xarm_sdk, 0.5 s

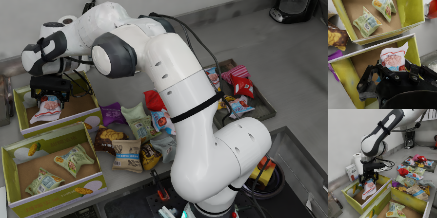R 629 349 147, -15 31 -94, 33 91 25, 76. Camera -301 267 1103, 59 -25 -76, -40 -92 -1
arm.set_servo_cartesian([628.6, 349.0, 146.8, 165.1, -13.9, 163.9])
arm.set_gripper_position(733)

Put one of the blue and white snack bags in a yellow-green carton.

arm.set_servo_cartesian([628.1, 368.4, 41.2, 163.8, -13.1, 163.4])
arm.set_gripper_position(850)
